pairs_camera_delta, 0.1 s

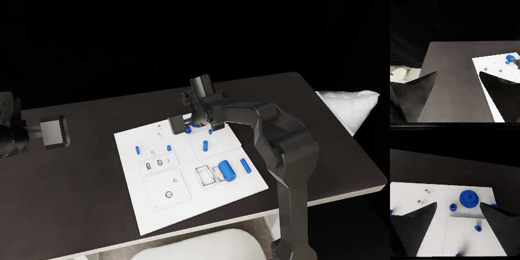R -7 -38 908, -29 3 96, 91 -31 29, 86. L -355 14 597, -17 -5 98, 97 -16 16, 85. Camera 708, 0 -69 -72

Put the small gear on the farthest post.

R: position x=-15 y=+16 z=+23 rotation rx=+0.0 ry=-0.6 rz=-0.6 | L: grip=+1
